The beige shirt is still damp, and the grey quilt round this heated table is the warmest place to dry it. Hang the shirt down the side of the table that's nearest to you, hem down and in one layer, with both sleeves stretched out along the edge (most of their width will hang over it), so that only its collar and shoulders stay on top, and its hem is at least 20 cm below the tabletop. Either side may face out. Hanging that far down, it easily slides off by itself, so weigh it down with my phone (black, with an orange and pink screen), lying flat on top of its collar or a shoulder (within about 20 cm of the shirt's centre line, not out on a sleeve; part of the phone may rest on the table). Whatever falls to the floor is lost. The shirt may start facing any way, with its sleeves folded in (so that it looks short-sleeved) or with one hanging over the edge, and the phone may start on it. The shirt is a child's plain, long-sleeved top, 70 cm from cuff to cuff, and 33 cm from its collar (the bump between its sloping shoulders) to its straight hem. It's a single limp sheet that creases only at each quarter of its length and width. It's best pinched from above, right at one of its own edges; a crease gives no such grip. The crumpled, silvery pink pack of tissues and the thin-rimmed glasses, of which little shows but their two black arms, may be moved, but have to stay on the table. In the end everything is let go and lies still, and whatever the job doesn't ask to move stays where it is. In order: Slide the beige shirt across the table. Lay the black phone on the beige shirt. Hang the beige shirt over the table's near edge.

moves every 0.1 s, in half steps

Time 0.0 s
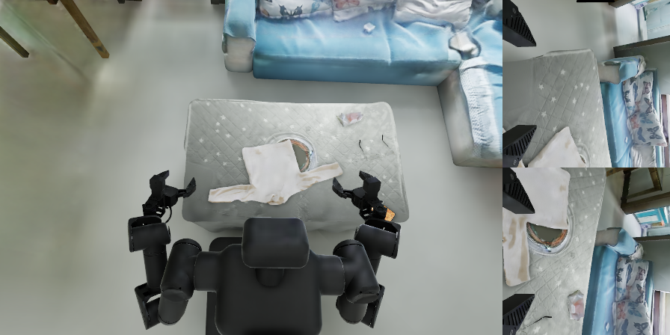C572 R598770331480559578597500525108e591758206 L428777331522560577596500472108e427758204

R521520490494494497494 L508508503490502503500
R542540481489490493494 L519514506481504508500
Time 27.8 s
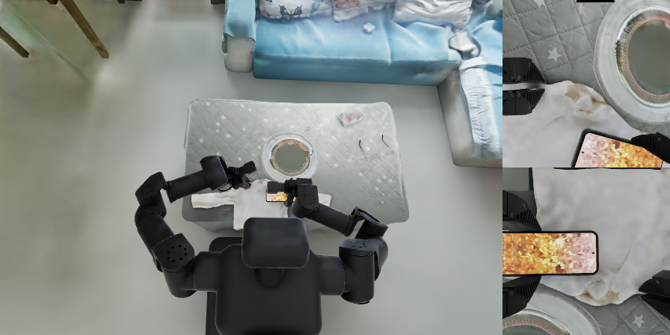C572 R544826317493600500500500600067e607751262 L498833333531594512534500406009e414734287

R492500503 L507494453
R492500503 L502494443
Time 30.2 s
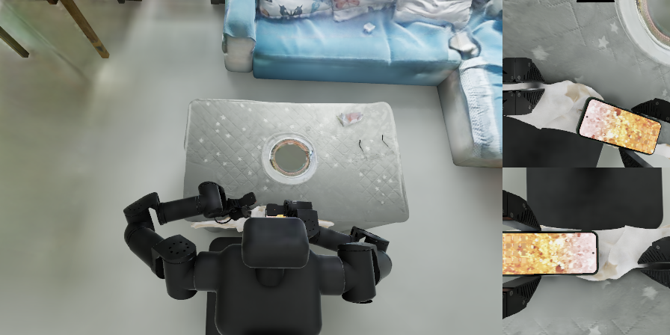C572 R543829294493600500500500600067e610755247 L498833299532594511535499406009e404739272

R498500498 L501496506
L501496506
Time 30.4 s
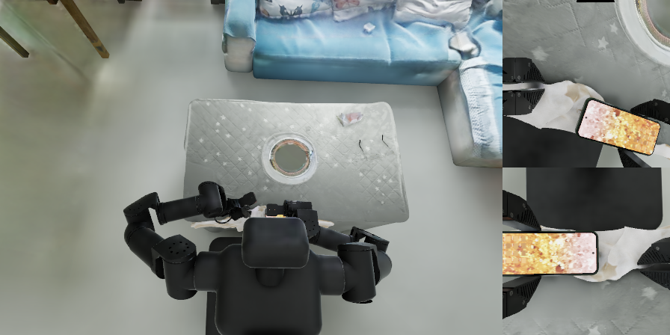C572 R543830293493600500500500600067e610755247 L498832299532594512535500406009e404739272

L500498504
hold
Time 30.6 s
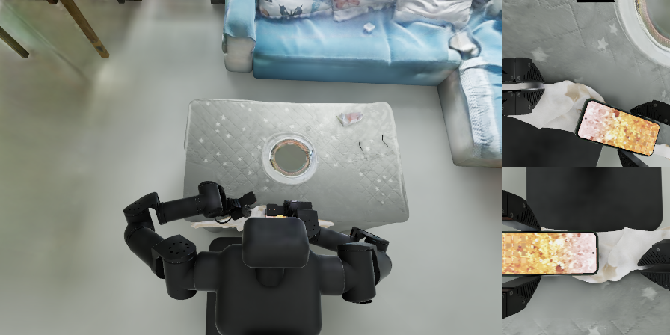C572 R543830293493600500500500600067e610755247 L498832299532594512535500406009e404739272

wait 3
R498506500
R498512500
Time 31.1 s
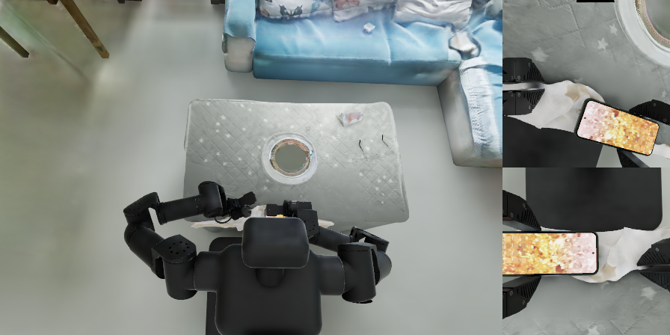C572 R542830294493600500500500600067e609755246 L498832299532594512535500406009e404739272

R500516498
R502510500
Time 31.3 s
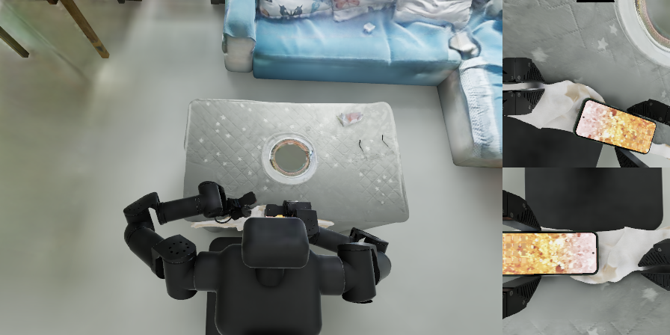C572 R542831293493600500500500600067e609755246 L498832299532594512535500406009e404739272

R502510500
R500512500
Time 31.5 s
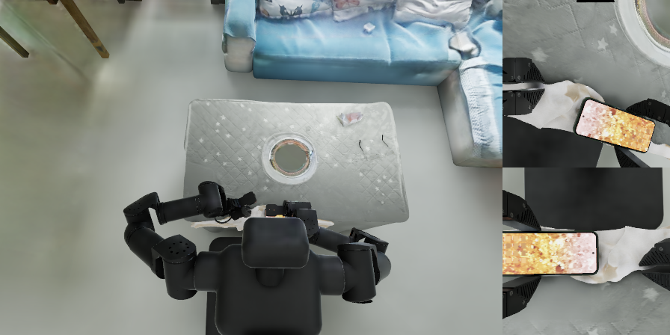C572 R542832294493600500500500600067e609755245 L498832299532594512535500406009e404739272

R502514498e490508485
R502510500e490508485
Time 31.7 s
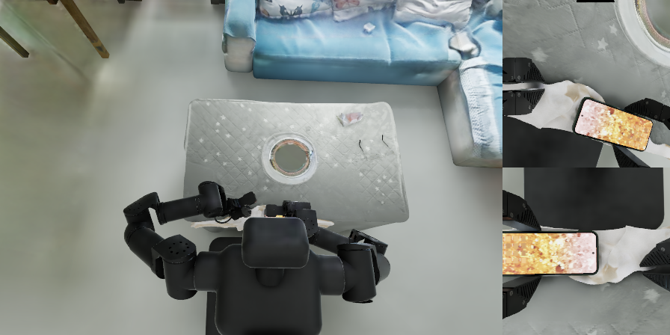C572 R542833294493600500500500600067e608756244 L498832299532594512535500406009e404739272

R502510498
R502510498
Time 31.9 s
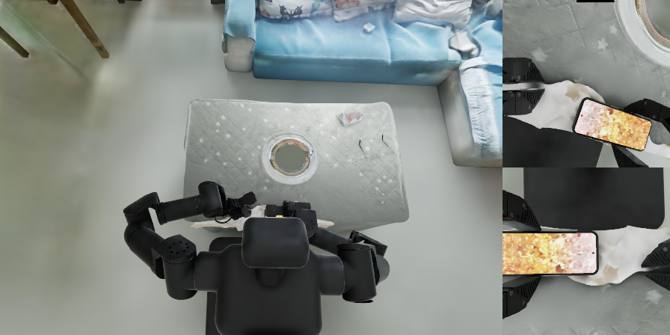C572 R542834294493600500500500600067e608756243 L498832299532594512535500406009e404739272

R502512500
R502512500
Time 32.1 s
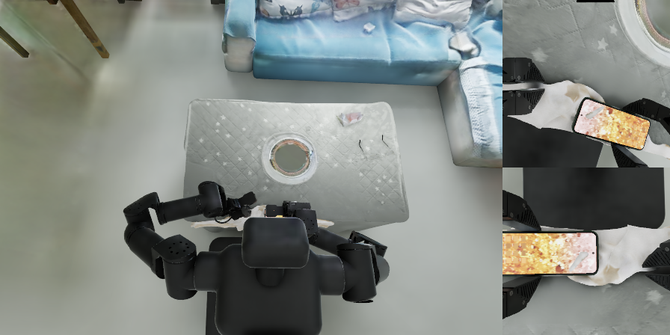C572 R542835294493600500500500600067e608756243 L498832299532594512535500406009e404739272

R500500500
R500500500
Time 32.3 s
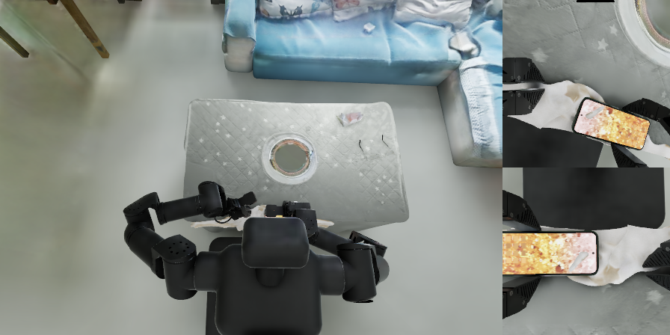C572 R542835294493600500500500600067e608757243 L498832299532594512535500406009e404739272

hold
hold
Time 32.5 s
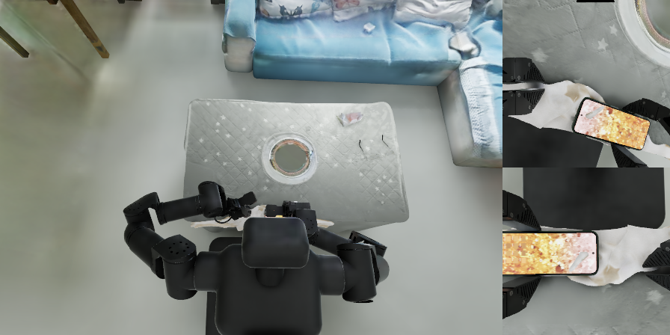C572 R542835294493600500500500600067e608757243 L498832299532594512535500406009e404739272

hold
R500500500500500500516 L500500500500500500514
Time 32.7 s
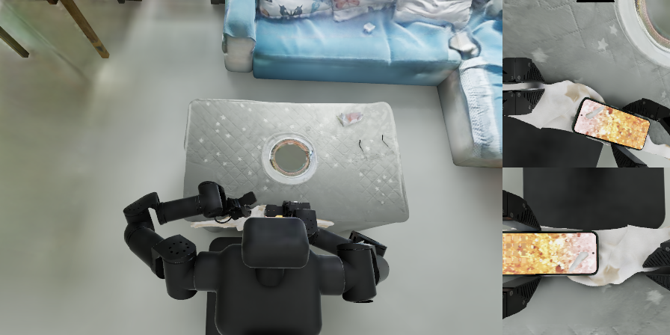C572 R542835294493600500500500600067e608757243 L498832299532594512535500406010e404739272

R500500500500500500516 L500498500500500500511
R500498500500500500514 L500494500500500500508
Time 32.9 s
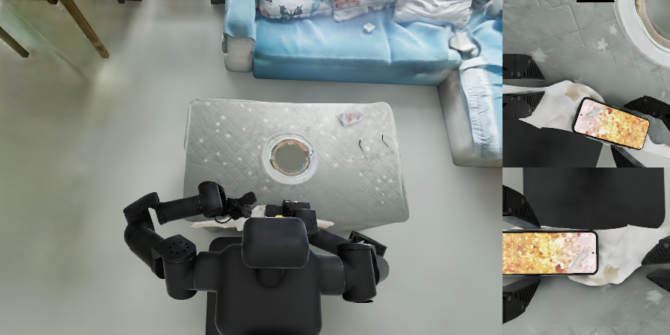C572 R542835294493600500500500600078e608757243 L498832299532594512535500406018e404739272

R500498500500500500507 L500490500
R502472500 L498468500
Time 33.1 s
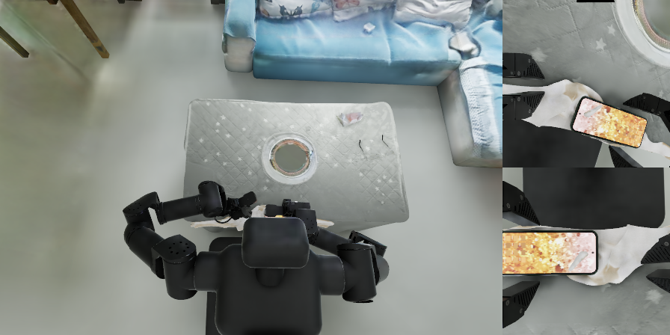C572 R542834294493600500500500600082e608756243 L498830299532594512535499406019e404739272

R502448500 L496448502
R511436509 L489438511502500500512
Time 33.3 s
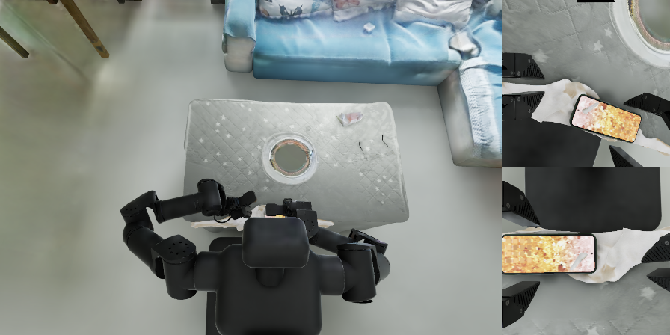C572 R542828294492600499500501600082e609755245 L498824299532594511535499406020e403737273

R521436512 L477438515502500502512
R542432519502500500515 L458432523502500502540
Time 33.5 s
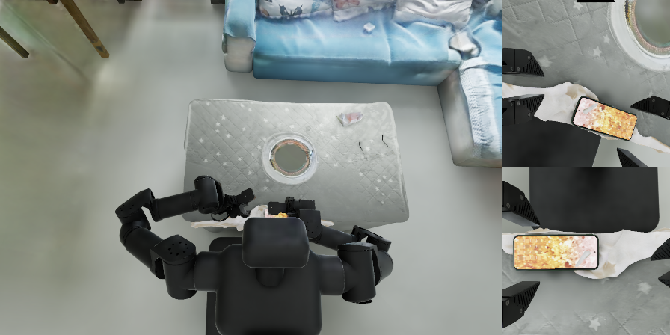C572 R545822294492600499500501600083e612753248 L495818300532594511535499406032e400733273

R555426524502500500515 L447426528502500500540
R566422531502500500523 L439426533502498500540
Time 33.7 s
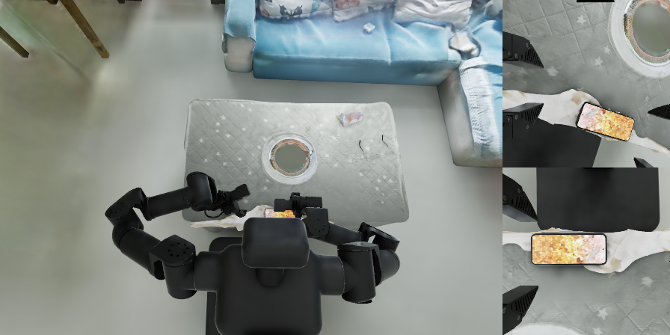C572 R550814297492600499500501600094e617749249 L489811303532594511535499407060e396728272

R566424533502500500516 L441428531502500500540
R543454521502500500510 L464458520502500502540
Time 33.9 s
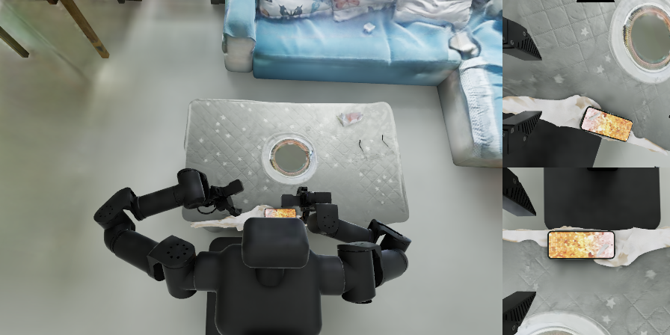C572 R556808299492600500500500600105e622744250 L484804305532594512536500407084e392723270

R515484510e515484508 L487486510502500502530
Re505494508 L500500496500500500517
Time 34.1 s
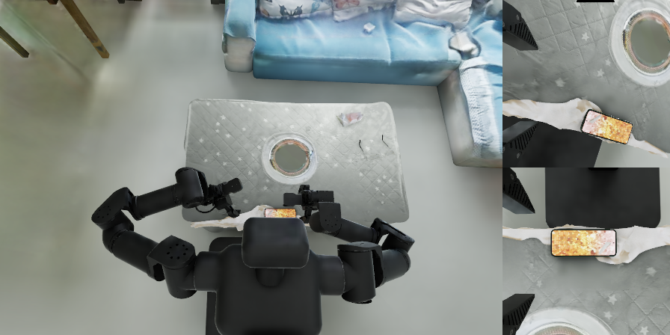C572 R557807300492600500500500600108e623743250 L483803306532594512536500407104e392722270

L498500498500500500507
L500502498
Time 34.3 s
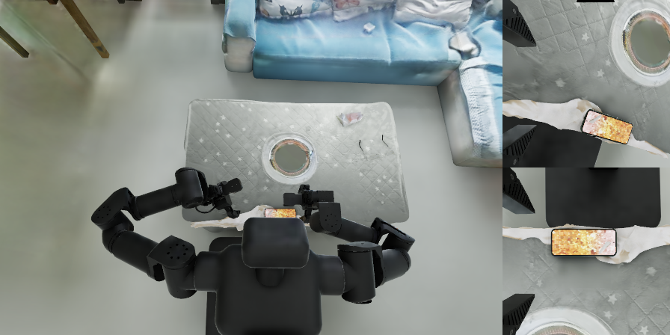C572 R557807300492600500500500600108e624743251 L483803306532594512536500407108e391721270

hold
hold
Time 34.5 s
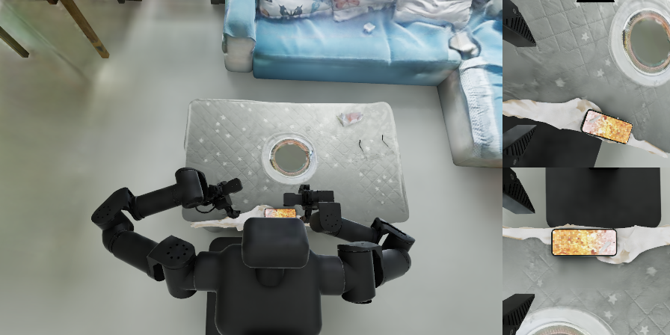C572 R557806300492600500500500600108e624743251 L483803306532594512536500407108e391721270

hold
hold
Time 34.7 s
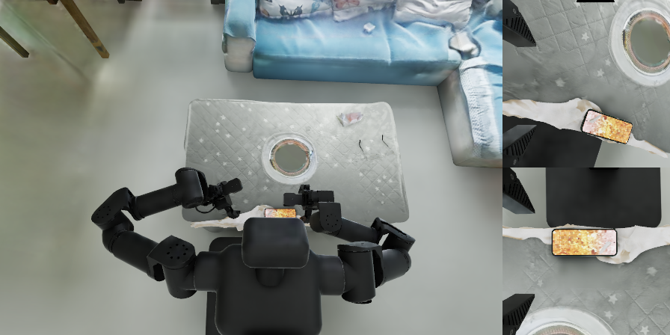C572 R557806300492600500500500600108e624742251 L483803306532594512536500407108e391721270

hold
hold
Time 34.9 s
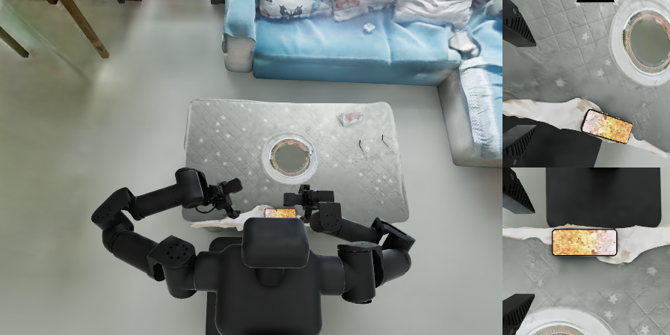C572 R557806300492600500500500600108e624742251 L483803306532594512536500407108e391721270

hold
hold
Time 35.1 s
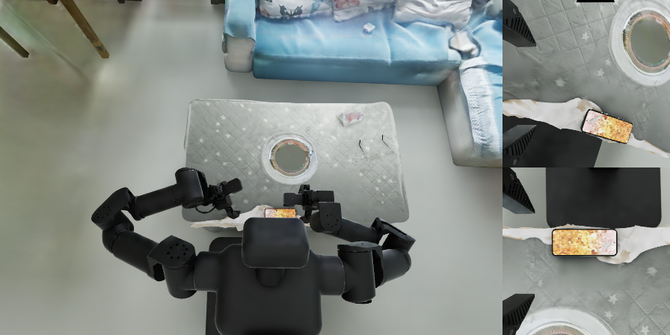C572 R557806300492600500500500600108e624742251 L483803306532594512536500407108e391721270

hold
hold
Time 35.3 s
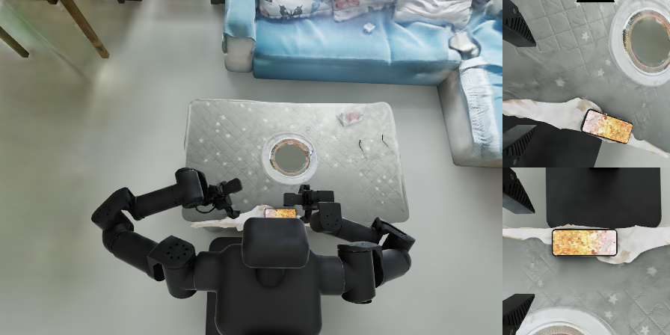C572 R557806300492600500500500600108e624742251 L483803306532594512536500407108e392722270

hold
hold
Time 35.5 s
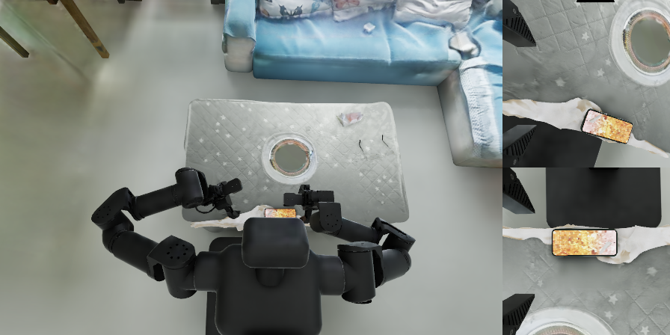C572 R557806300492600500500500600108e624742251 L483803306532594512536500407108e392722270

done
